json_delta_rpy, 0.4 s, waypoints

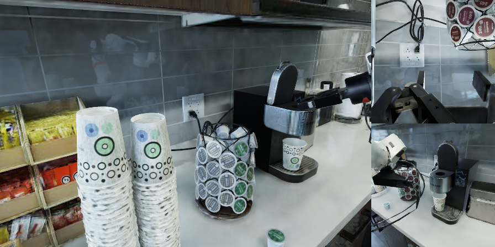R 498 -145 346, 84 37 -40, -39 92 3, 67. Camera 147 495 514, 80 -51 -32, -54 -84 -4

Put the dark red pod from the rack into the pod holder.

{"arm": {"position": {"x": -8.5, "y": 81.6, "z": -72.2}, "rotation": {"roll": 4.5, "pitch": -14.6, "yaw": 11.7}}}
